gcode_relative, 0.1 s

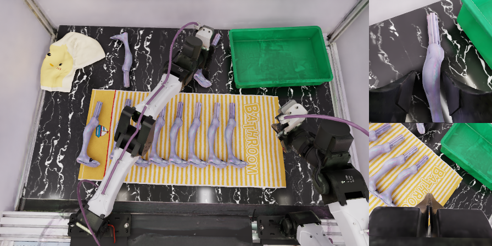R 285 -224 203, 73 44 -52, 60 -78 19, 0. L 632 -38 21, 76 -44 -48, -46 -88 9, 51. Camera 63 40 911, 31 0 -95, 1 -100 1

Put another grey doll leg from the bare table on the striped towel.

T2 G91 G1 X-0.1 Y-0.7 Z-0.1 A0.0 B0.0 C0.0 S10.0
